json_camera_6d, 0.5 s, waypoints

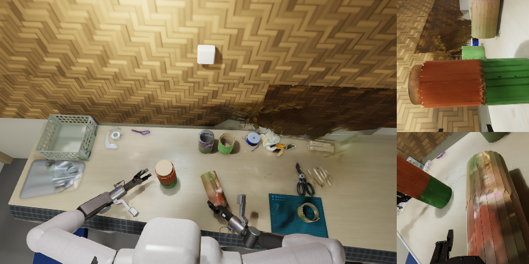R 77 377 1145, -65 -38 66, 66 15 74, 45. L -273 222 1155, 79 -54 31, -2 48 88, 70. Camera 1259, 2 -48 -88
{"right": {"position": [0.077, 0.377, 1.145], "rotation": [0.375, -0.914, -0.153, 0.661, 0.148, 0.736], "gripper": 0.045}, "left": {"position": [-0.273, 0.222, 1.155], "rotation": [0.618, 0.695, -0.368, -0.017, 0.480, 0.877], "gripper": 0.070}}

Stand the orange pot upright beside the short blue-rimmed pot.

{"right": {"position": [0.078, 0.376, 1.145], "rotation": [0.375, -0.914, -0.154, 0.662, 0.148, 0.735], "gripper": 0.000}, "left": {"position": [-0.273, 0.222, 1.155], "rotation": [0.618, 0.695, -0.367, -0.018, 0.479, 0.877], "gripper": 0.070}}
